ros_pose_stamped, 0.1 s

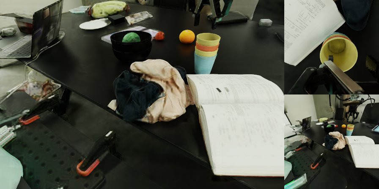R 689 -55 178, -1 0 -100, 7 100 0, 57. Camera 54 -321 375, 61 53 -59, 64 -77 -3
pose: {position: {x: 0.6891, y: -0.0549, z: 0.1782}, orientation: {x: -0.036, y: -0.999, z: 0.001, w: 0.006}}
gripper: {position: 0.0571}

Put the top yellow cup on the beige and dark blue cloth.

pose: {position: {x: 0.6884, y: -0.0692, z: 0.1594}, orientation: {x: -0.042, y: -0.999, z: -0.002, w: -0.003}}
gripper: {position: 0.0844}
